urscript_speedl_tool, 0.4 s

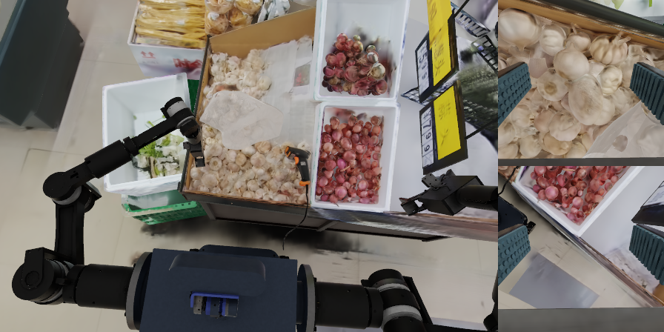R 470 842 212, 3 96 29, 81 -20 55, 84. L -180 1190 467, -4 98 18, -11 -19 98, 84. Camera 1295, 1 95 32, 100 -1 0

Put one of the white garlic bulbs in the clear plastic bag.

speedl(in_tool([0.000, 0.000, 0.000, 0.00, 0.00, 0.00]), a=5) # right
rq_move(0) # right
speedl(in_tool([-0.025, -0.019, 0.019, 0.00, -0.02, -0.03]), a=5) # left
rq_move(0) # left
